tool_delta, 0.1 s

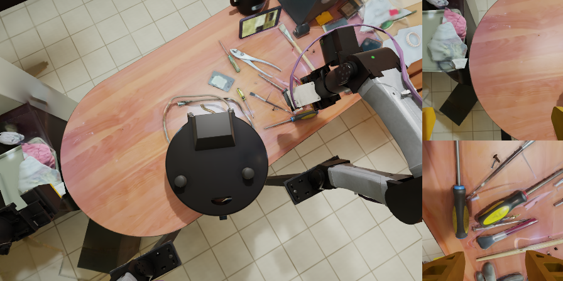R 291 635 256, -3 99 16, -40 -16 90, 45. L -367 454 -42, -24 87 43, 89 2 45, 93. Camera 775, 0 98 18, 100 0 0

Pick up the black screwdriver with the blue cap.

R487485530509505504499 L500500500
